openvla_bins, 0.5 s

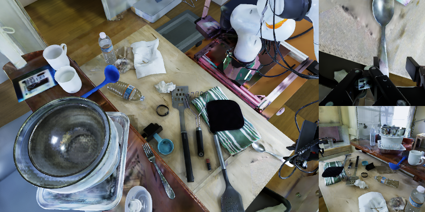R 538 199 853, -22 32 92, 50 -77 39, 47. Camera 917, 0 -45 -89

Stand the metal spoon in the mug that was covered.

128 128 128 128 128 128 135
